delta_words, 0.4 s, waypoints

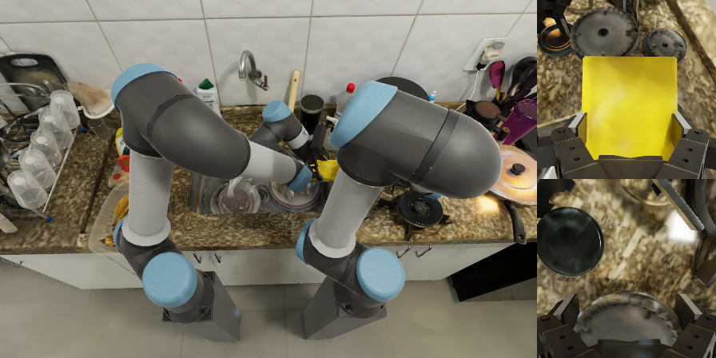R 365 929 572, 5 100 1, 19 0 -98, 81. L 182 873 572, 58 80 -17, -28 0 -96, 65. Camera 998, 0 85 52, 100 0 0

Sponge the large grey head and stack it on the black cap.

R left 26 down 48 tipnear 1 tipleft 3 open 4 L left 34 up 1 near 11 tipaway 0 close 40
